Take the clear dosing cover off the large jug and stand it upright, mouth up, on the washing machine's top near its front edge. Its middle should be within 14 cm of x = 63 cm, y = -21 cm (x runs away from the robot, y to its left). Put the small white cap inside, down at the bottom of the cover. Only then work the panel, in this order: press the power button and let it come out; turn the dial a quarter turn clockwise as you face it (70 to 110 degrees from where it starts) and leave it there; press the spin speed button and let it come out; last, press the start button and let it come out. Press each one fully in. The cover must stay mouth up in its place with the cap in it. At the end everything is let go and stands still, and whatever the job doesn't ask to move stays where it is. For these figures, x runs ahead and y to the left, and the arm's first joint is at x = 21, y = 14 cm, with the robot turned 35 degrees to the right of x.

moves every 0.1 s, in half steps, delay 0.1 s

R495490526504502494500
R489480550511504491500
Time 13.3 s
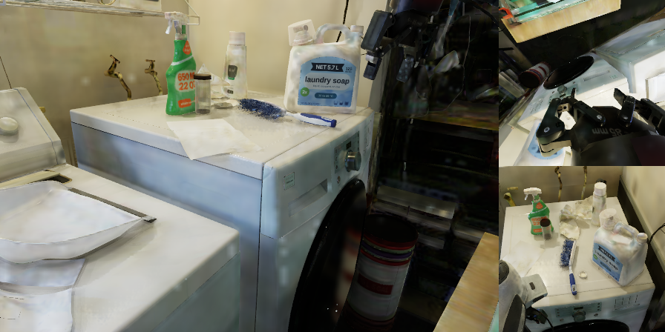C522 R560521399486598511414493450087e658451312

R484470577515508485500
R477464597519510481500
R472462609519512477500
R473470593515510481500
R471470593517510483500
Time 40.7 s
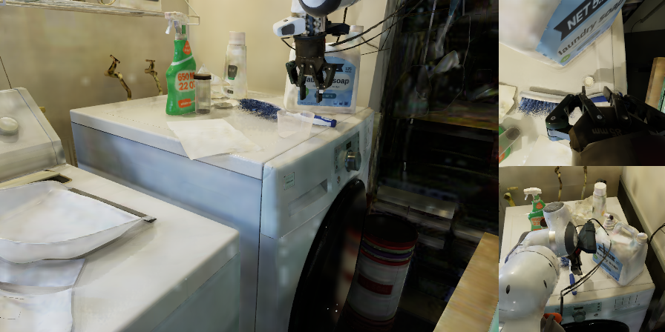C522 R543543474516597518576499435051e606443375

R495538522502490502508
R495534518502492504500
R497532516502494504500
R497528516502494504500
R497526516502494502500
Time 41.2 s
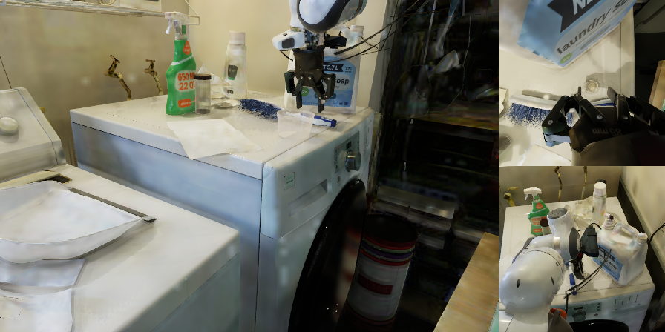C522 R543550476516597518578499437064e605444378

R497522514502494502500
R497520514502494504500
R497520514504496504500
R497518514504496504500
R497514512
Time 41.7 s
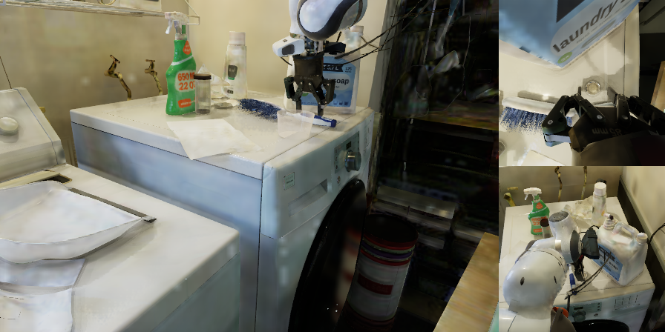C522 R544554477516597518579499438064e605445380

R495510512
R495506512
R495504512
R495504512
R495504512
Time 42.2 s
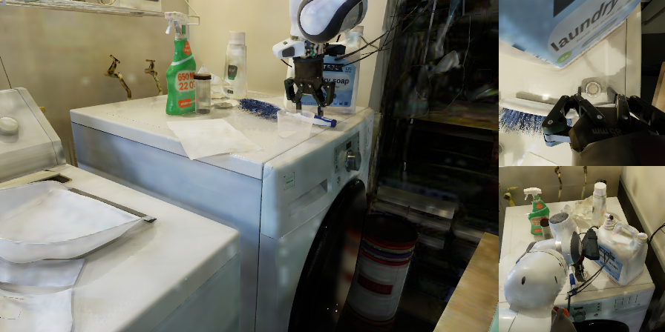C522 R544555477516597518579499438064e605445380

R498504508
R500504506
hold
hold
hold
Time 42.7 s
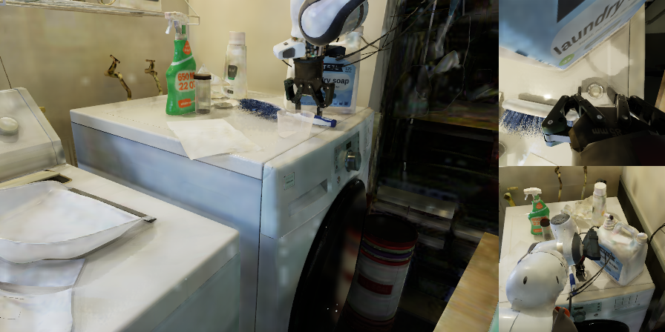C522 R543555479514597520579501439064e605446381

hold
hold
R498498498498498500460
R498498498498500500460
R498498498498500500460
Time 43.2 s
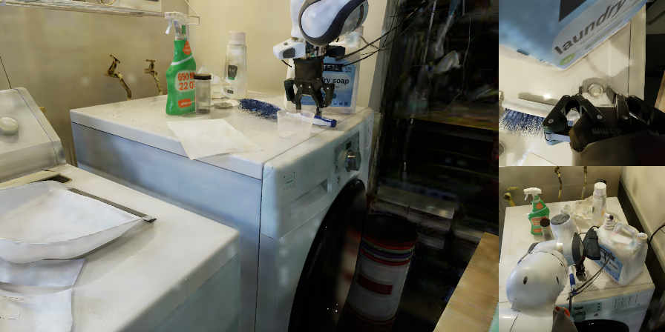C522 R543555479514597520580501440055e605446381

R500498498498500500460
R500498498498500500460
R500498498500502500467
R500498498500502500468
R500498498500502500468
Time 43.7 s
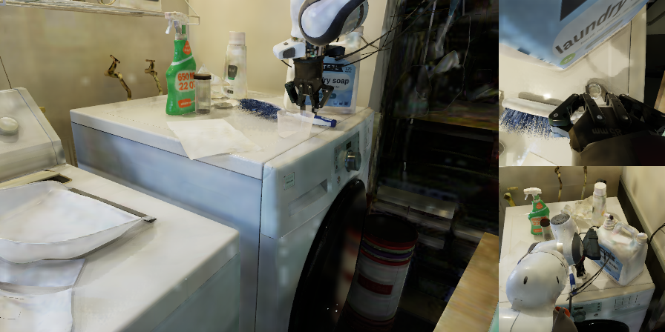C522 R543555479514597520580501440032e605446381

hold
hold
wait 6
R498484496
R496470494
R495440490
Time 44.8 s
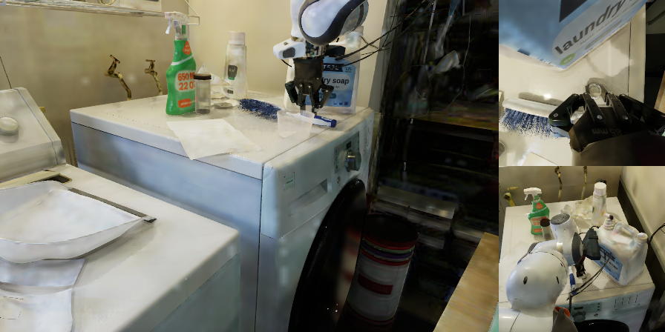C522 R543555479514597520579501439032e605445380

R493414488
R487390473498504502490
R482376461496510502490
R477410441496524506490
R474450427493536510490
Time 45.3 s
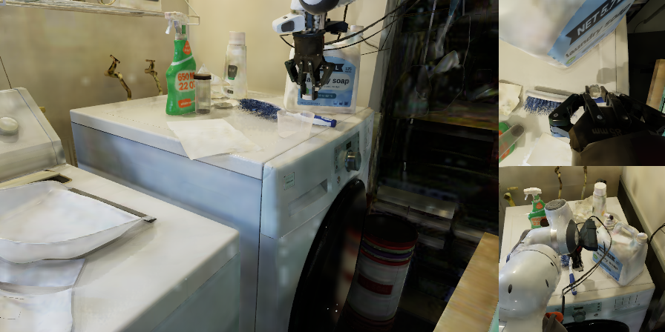C522 R541538475514597518576501435032e607443375

R472488418493546512490
R474510415491550512490
R479518413491552512490
R483516411491554512490
R485512411493554512490
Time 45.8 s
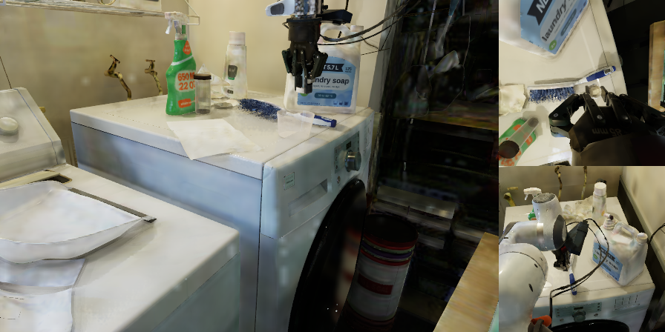C522 R534535461511599510554503416032e608440369

R485508409493554512490
R487506413495550510490
R490506423495546510490
R493506436498538508490
R498506458500526506490
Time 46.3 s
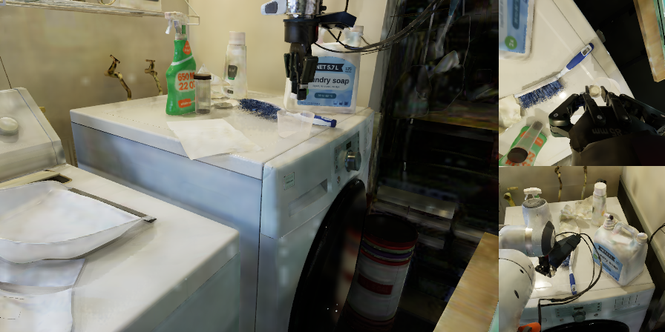C522 R529536445506600502524500403032e609439363

R500506468502522506490
R497506474502520506490
R495506476502518508490
R493506478502516508490
R495506480502514506490
